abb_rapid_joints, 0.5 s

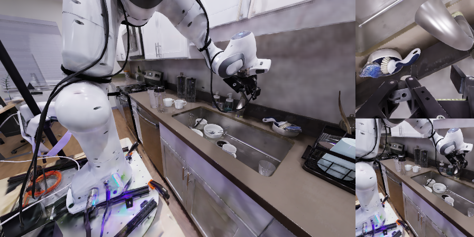R joints -1 20 -10 -108 22 165 3, 753 -158 230, 60 -6 -80, 44 86 26, 50. Camera 29 -416 412, 53 72 -45, 80 -60 -1
MoveAbsJ [-1.4,20.3,-10.3,-108.3,22.4,165.4,3.0], vmax, fine, tool0;
g_MoveTo 50.0;

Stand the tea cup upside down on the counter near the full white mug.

MoveAbsJ [-5.2,19.3,-13.1,-110.4,29.5,153.8,15.5], vmax, fine, tool0;
g_MoveTo 38.2;
